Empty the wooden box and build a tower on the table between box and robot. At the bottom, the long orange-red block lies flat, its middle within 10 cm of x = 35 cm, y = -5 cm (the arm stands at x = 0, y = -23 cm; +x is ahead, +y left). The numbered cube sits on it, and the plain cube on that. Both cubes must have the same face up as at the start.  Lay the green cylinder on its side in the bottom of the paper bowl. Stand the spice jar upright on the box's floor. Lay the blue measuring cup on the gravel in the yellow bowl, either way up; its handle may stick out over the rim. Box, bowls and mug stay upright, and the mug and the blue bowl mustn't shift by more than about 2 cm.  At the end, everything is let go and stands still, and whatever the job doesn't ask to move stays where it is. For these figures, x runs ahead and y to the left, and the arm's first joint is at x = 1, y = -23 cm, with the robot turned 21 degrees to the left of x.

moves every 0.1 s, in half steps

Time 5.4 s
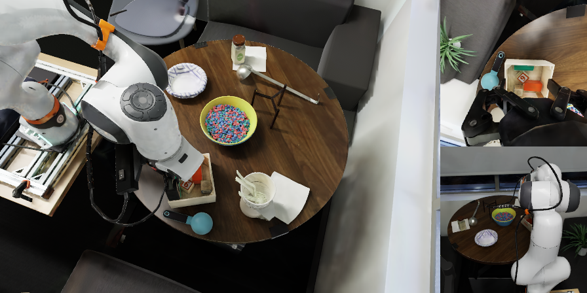C564 R474680315499600500482500598088e375573371

R497510503500502500486
R496520506500502500486
R492536508500504500490
R491548510
R491548510500506500500
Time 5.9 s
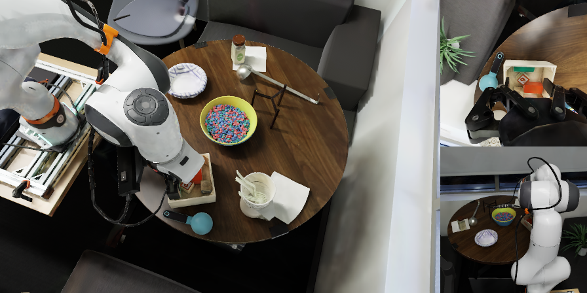C564 R473684316498600500482499598074e377574371

R491540510
R493524509
R495512509
R495506509
R495504509
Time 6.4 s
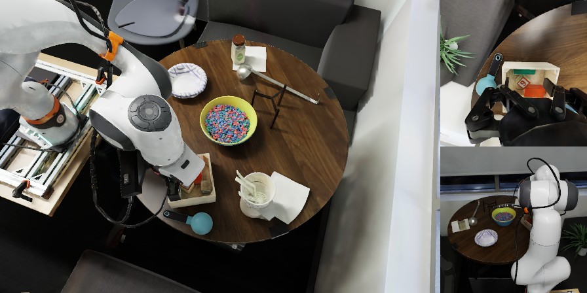C564 R473688316498600501483499599075e379574370

R494502507
R494500507
R495508504
R497516503
R499528503
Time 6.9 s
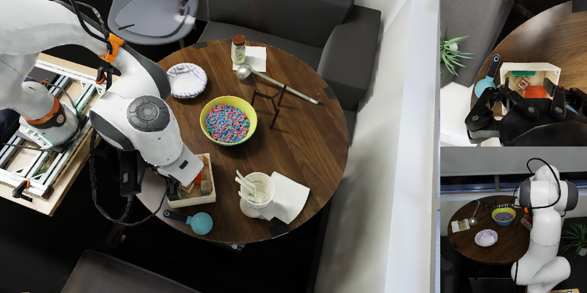C564 R473690317499600500485500599075e379574370

R499536503
R503542501
R504548498
R506552498
R507552497
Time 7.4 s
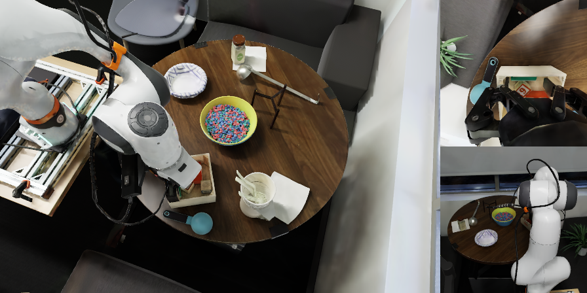C564 R472697317499600500485500599075e380575370

R507548497
R509542496
R509530496500498500460
R509518496500498500460
R507510497500496500460
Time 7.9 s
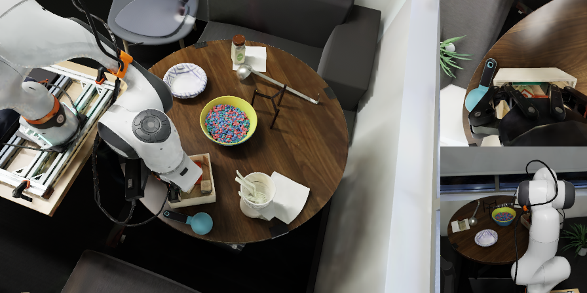C564 R472702317499600500486500599061e383576369

R506508498503496501460
R506508498503496501460
R506508498501496502460
R506508498
R506508498
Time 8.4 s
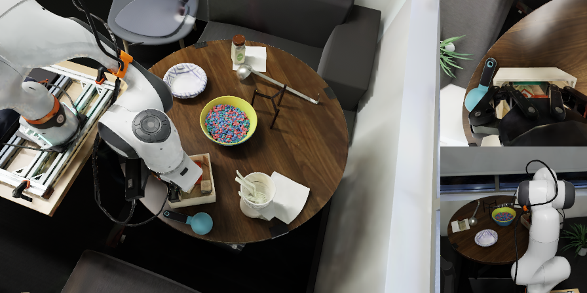C564 R472702317500600500486500599061e383576369

R505508496
R505508496
R498494501
R493480505
R492440506
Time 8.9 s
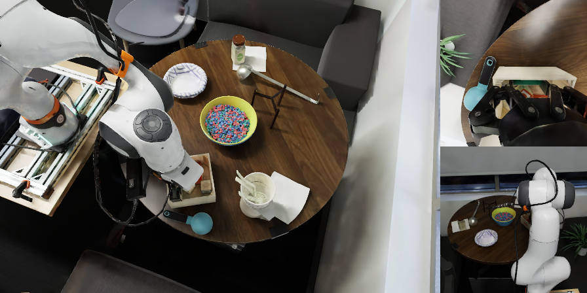C564 R473702318500600500484500599061e383576369

R491402504
R489376500
R488366497
R483388496
R481416495
